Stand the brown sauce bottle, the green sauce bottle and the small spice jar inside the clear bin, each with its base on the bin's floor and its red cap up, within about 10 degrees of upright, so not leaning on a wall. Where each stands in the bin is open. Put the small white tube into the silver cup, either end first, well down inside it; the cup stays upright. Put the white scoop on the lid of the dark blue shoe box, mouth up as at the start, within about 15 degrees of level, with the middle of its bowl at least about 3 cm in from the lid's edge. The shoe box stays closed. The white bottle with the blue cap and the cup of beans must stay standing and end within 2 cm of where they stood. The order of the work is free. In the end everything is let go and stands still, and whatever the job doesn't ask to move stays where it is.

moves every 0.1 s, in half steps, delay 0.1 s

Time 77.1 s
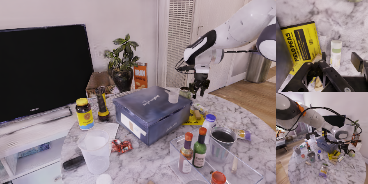C527 R587630472498600497589503545057e604517365

R504584524506496495500
R501572526506494495500
R499556526506494497500
R497546526504494500500
R496534524504494500500
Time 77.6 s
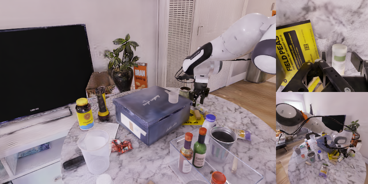C527 R588641472500600498589501545057e603524366

R498528524504494500500e499548508
R498522524504494500500e499542508
R500520522504494498500
R500518518502494496500
R497516514502494496500
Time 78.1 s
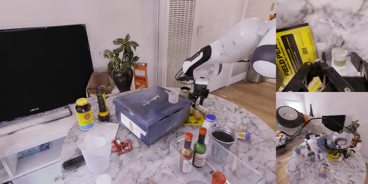C527 R588643474499600499590502544057e603527367

R499514512502494496460
R499514512502494496460
R499514510500494496460
R499510506500494498460
R498506504498496500467
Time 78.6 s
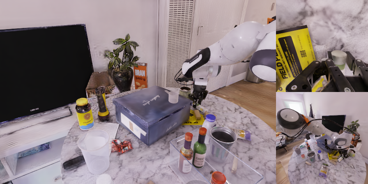C527 R588645475500600500588500547030e603530367

R500504502500498500470
R502502500500500500470
R502502500500500500471
R502480498
R502456498
R501432494
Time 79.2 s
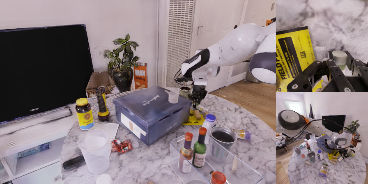C527 R588644476501600500588499548030e603530367

R499412488
R494420484
R498438478
R503460474e488460481
R507474473e488468483
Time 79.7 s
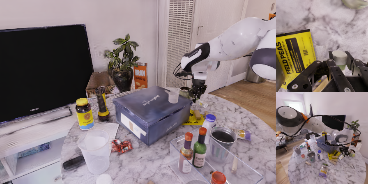C527 R587636477501600501588499548030e602527366

R508480475
R506480477
R506482479
R508484483
R511492489
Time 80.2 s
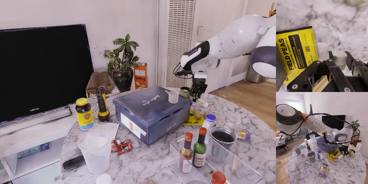C527 R586633475501600501588499548030e601525364

R509498493
R508504497
R502506500
R498506502
R494504503
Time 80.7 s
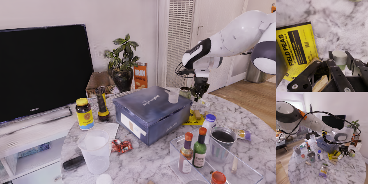C527 R588633474501600500588500547030e601522363

R494504505
R496504504
R496504504
R499504506
R499502506
R499502506
R499502506
R499502506
R499502506
R501502506
R501504506
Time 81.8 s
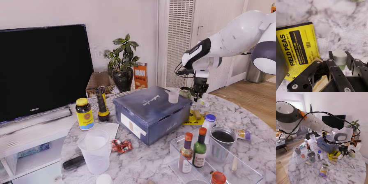C527 R587633474500600500588500548030e601522363

R503504506
R502504504
R502502502
hold
hold
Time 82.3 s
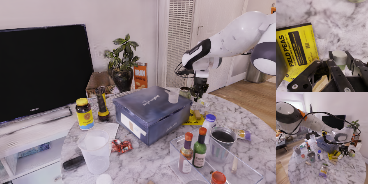C527 R588633474500600500588500548030e601523364

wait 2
Re502498500
R504494496498500504490e502490500
R505486491497496506490e504480498
R508478483495492511490e508466495
R511466473494486517490e509448493
R512454461492480523490e513428487
R512444443491476529490e518408480
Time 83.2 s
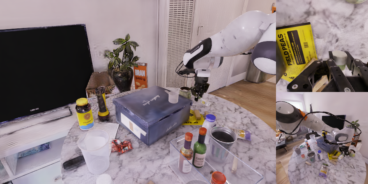C527 R589632475497600500586502552030e602520364

R511436427489474533490e522392476
R507432409490470539490e529380469
R502428393490466543490e534370462
R496428380493464547490e542366456
R491426366495462549490e549362451
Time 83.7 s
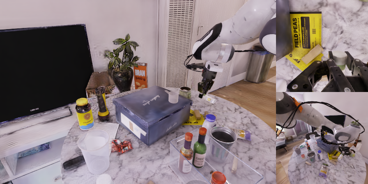C527 R592623467480598495573518566030e606507361

R486426355497458551490e557360444
R481424343499456554490e566362439
R476424334503456556490e574364434
R473424326508456558490e583366427
R470422318512456557490e589372423
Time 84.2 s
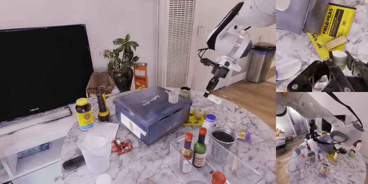C527 R589612448456589489546533582030e614489354

R467422312516456559490e596378418
R465422309518458559490e600386416
R467422306520460556490e604394413
R467424306521462554490e608404411
R469426310525464552490e608414411
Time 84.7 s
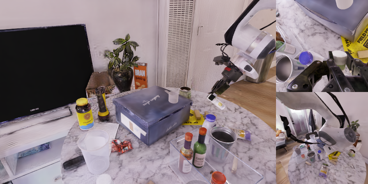C527 R582601419433572483509530595030e628472343

R472428314525466550490e608424413
R476432321525470548490e604434415
R481438329524474544490e600444418
R486444343524476540490e595454422
R490450354522480536490e587462429
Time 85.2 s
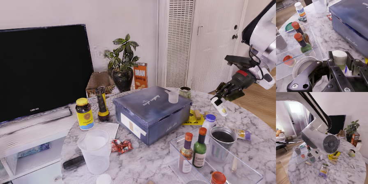C527 R577593397422559480486515598030e639464333

R493456370519484532490e578470434
R495462386517486526490e567476443
R499470404512490523490e558482452
R499476424508494517490e546486461
R498484440503496512490e535490472
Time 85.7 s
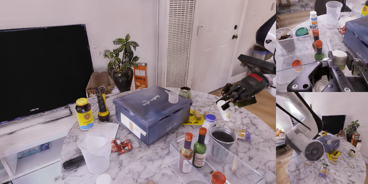C527 R576587383416550479477502597030e648460326

R499490452499498508490
R500494458499498506490
R502496462499498506490
R502498462499500506490
R501496468
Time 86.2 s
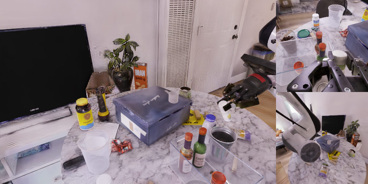C527 R576587380415549478476501597030e650459324

R502494478
R501494490
R500496498
hold
R498502504
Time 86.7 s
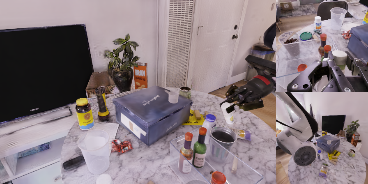C527 R576586377414547479476500597030e652459322

R498504504
R500504504
R500504504
R500504504
R500504504
R500504504
R500504504
R500504504
R500504504
R500504504
R500504504
R500504502
R500504502
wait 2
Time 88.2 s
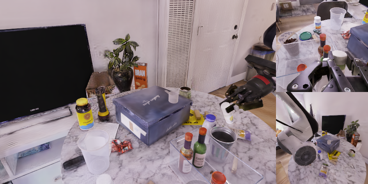C527 R576586377414547479476500597030e651459323

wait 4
R498522498
R498544498
R498564498
R498578498
R496584500
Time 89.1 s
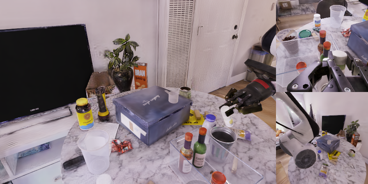C527 R576594377414547480477500597030e644461328

R496584502
R494580503
R494574505
R496564504
R496556504
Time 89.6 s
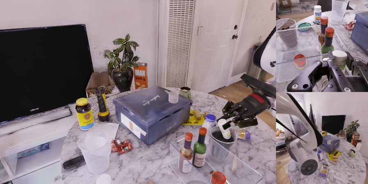C527 R576607376415548479476501597030e632467337

R499544506
R499536506
R499528506
R499522506
R501516506
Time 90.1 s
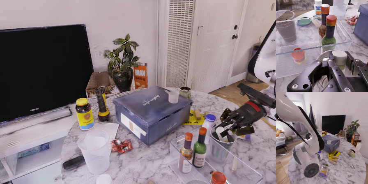C527 R576614376416549478475501597030e626472342

R501514506
R501508506
R500506504
R500502504
R500498504
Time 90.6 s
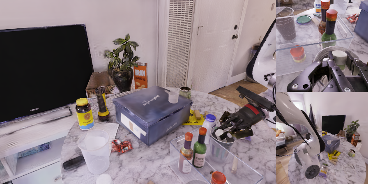C527 R576616377416549478475501597030e624474344

R500496504500502504514
R498494504500502504510
R500494504500502504510
R500496502
hold
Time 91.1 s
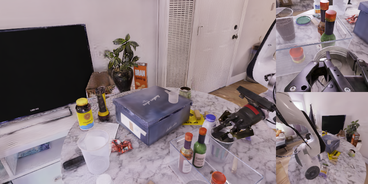C527 R576616377415547478476501597040e624474344

hold
R500452498
R500404498
R502358496
R507326491
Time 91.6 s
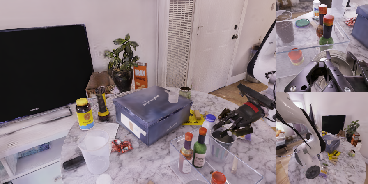C527 R575610379414546478475500597040e629471340

R509358485498502496540
R510354477498502496540
R511354471496502496540
R511392471496500496536
R509426473498502496527
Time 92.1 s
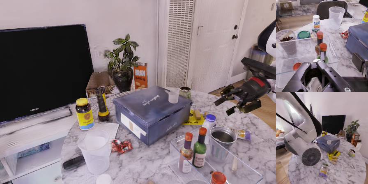C527 R574582380414546478475499597075e649460325

R512466475498502496518
R512492475495500494509
R512504477495500492500
R510506481495500492500
R507500487
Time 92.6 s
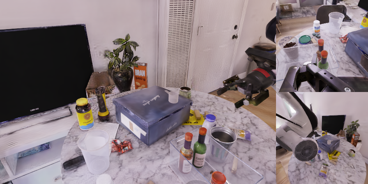C527 R575580378414547478476500597089e656458319

R503494492
R502492496
R502494498
hold
hold
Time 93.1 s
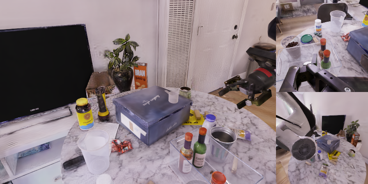C527 R576579377414547478476501597089e659458317

R500504502
R498504502
R498504502
R498504502
R498504502
R498504502
R498504502
R498504502
R500504502
R500504502
R500504504
R498502504
R498502504
R498500504
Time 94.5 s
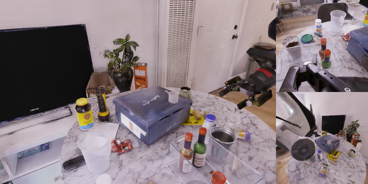C527 R576580377415547478476502597089e659458317

R498498504
R498498502
hold
hold
hold
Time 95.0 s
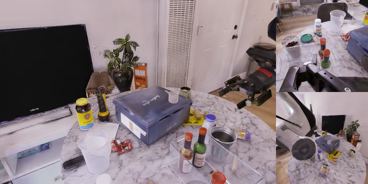C527 R576580377415547478476501597089e658458318

hold
hold
hold
hold
hold
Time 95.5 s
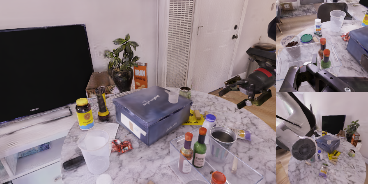C527 R576580377415547478476501597089e658458318

hold
hold
hold
hold
hold
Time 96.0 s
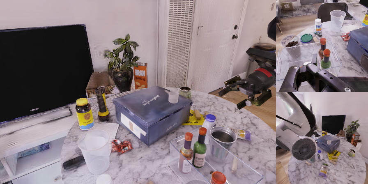C527 R576580377415548478476501597089e658458318

done
